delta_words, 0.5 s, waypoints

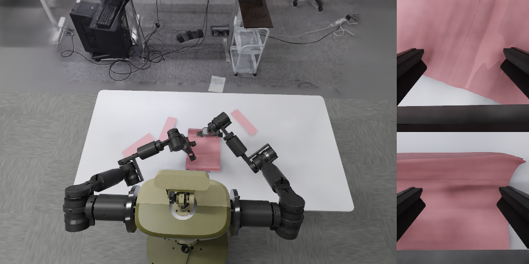R 95 1333 669, 2 94 34, 100 0 -4, 78. L -12 1364 572, 28 95 10, 34 0 -94, 78. Camera 1379, 2 89 46, 100 -2 0

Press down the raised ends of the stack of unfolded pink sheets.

R left 3 down 5 away 2 tipaway 0 L right 1 down 4 tipaway 0
